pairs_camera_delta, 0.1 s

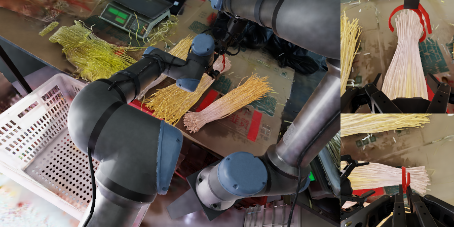R 258 -303 895, -21 58 79, 67 -50 54, 9. L 175 -201 914, 22 9 97, 78 59 -23, 87. Camera 690, 17 -54 -83

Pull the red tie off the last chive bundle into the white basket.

R: position x=+1 y=-5 z=-9 rotation rx=+0.2 ry=-0.1 rz=+0.0 grip=-9 | L: position x=+2 y=-9 z=-11 rotation rx=+0.2 ry=+0.1 rz=-0.1 grip=+1
